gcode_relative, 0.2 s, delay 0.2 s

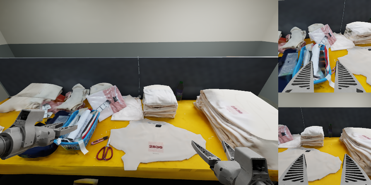R 352 -267 215, 94 -2 -34, -2 -100 0, 119. L 438 380 237, 81 -13 -57, -18 -98 -3, 72. Base. Camera 45 26 651, 87 0 -50, 0 -100 -1

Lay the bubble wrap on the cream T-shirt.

T2 G91 G1 X16.1 Y28.3 Z-9.0 A2.1 B5.0 C1.0 S49.9
M100 (base) 0.3 -0.2 0.0
